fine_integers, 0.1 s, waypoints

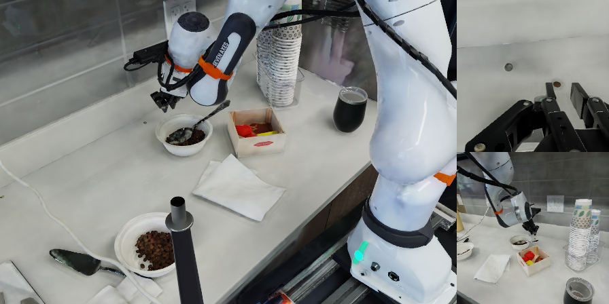R 687 80 56, 44 -1 -90, 0 -100 1, 21. Camera -197 602 745, 58 -50 -65, -64 -77 2
68709,8006,5562,30552,18,7038,2095

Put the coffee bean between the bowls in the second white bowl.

70026,7801,2646,30645,-840,6052,2131
